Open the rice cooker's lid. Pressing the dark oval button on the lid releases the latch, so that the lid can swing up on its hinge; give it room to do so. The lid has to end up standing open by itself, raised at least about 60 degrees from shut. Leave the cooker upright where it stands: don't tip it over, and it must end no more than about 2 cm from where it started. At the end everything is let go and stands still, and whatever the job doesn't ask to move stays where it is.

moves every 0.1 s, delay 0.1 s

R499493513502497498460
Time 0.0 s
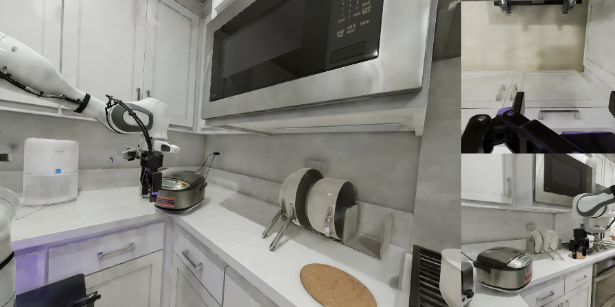C502 R429554399495600498434498575087e346472316

R498486527505495497460
R496476547508491495460
R494468562511488493460
R493466572512487493460
R493466576513486493460
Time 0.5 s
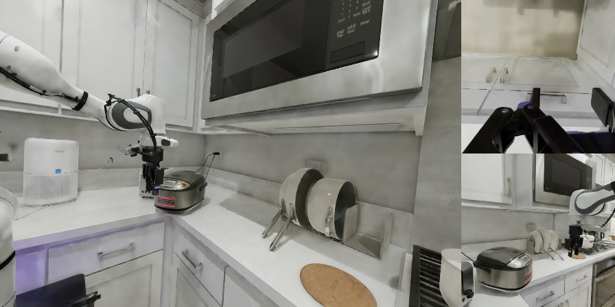C502 R427546416504600509426497567042e348471317

R494470578513485493460
R495472579513485493462
R495476580512485493472
R495478581512485494481
R494481582512485494490
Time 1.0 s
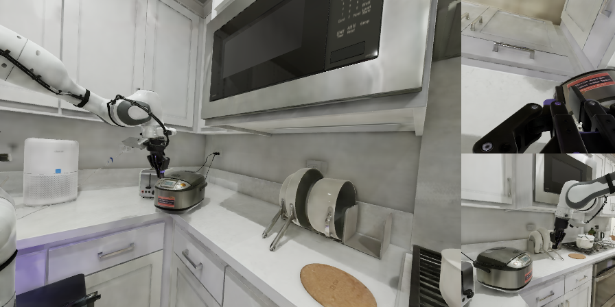C502 R424537444512596526415496553000e354469323

R495483583512485494500
R495487584512485493500
R494489585512484493500
R494493578511486494500
R495495572510487495500
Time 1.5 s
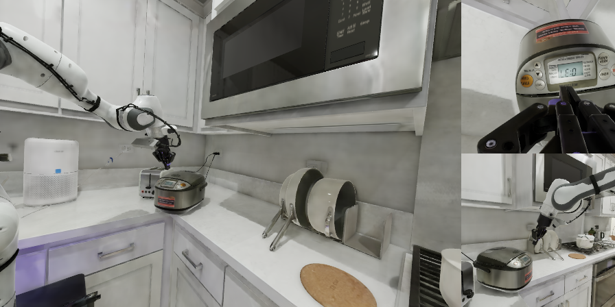C502 R422533471515589542407498537000e361467334

R497496558508489496500
R498496547507491497500
R499496534505493498500
R499496524504495499500
R499495516503496499500
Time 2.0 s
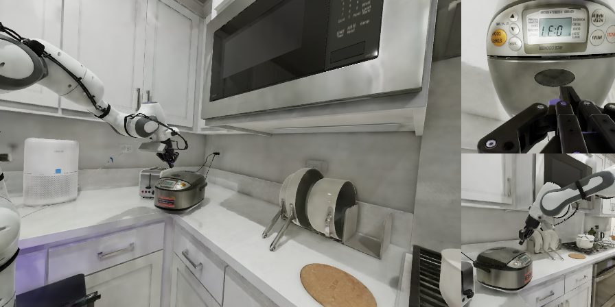C502 R421534484515586549405500530000e366467342

R499495511502497500500
R499495508
R499495507
R499496506
R499496506
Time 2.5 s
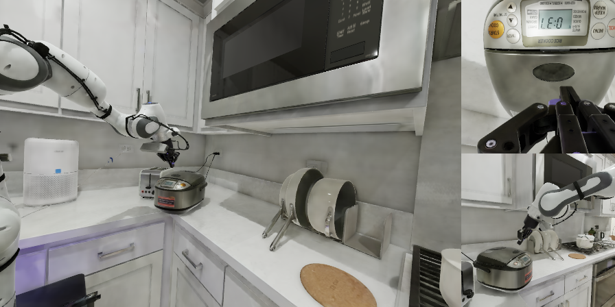C502 R421533486515585550404500529000e367467343

R499497505
R499499504
R500500502
hold
hold
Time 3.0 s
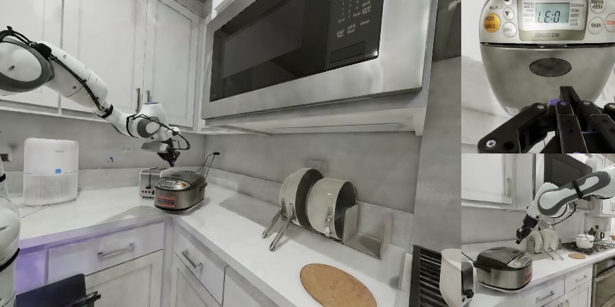C502 R421533487514585551404499527000e368467345

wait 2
R506508503
R512517508
R514527510
R514535511
R510528508
R505523504
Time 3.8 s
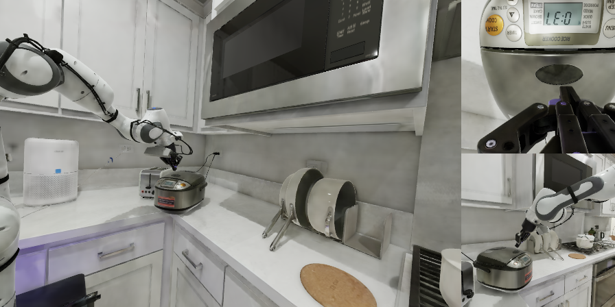C502 R425541490514585551404499527000e370467348

R502518501
R500516499
R499518498
R499517497
R498522497
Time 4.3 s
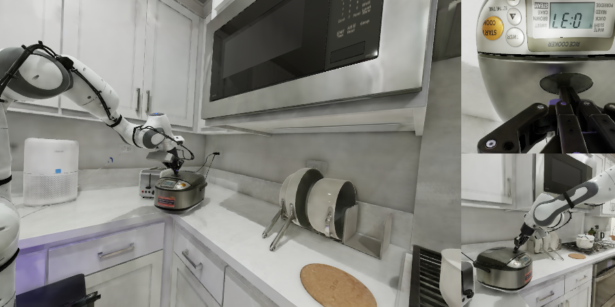C502 R426544492514584552404499528000e372468351

R498525496
R498528496
R498529495
R498533495
R498536495497500501500
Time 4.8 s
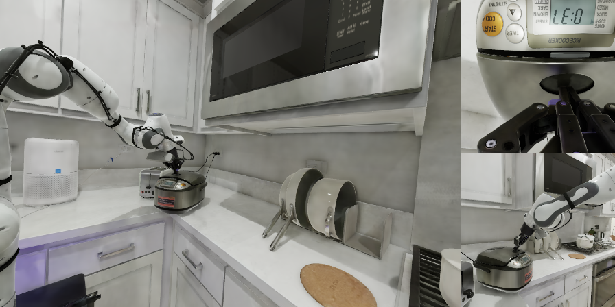C502 R426543492515583553404500528000e372468351

R498539495497500501500
R498540495497500501500
R498539496497500501500
R498536496496500501500
R498534496496500501500
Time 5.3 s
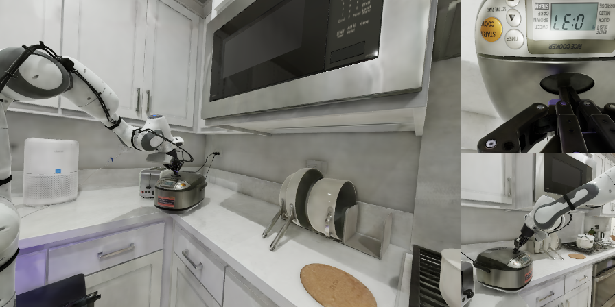C502 R426545492515583554404500528000e372468351

R498534496496500501500
R498534496496500501500
R498534496496500501500
R498534496496500501500
R498534496496500501500
R496515489496500501500
R494495482496500501500
R491474472496500501500
R489458461496500502500
R486452451495500502500
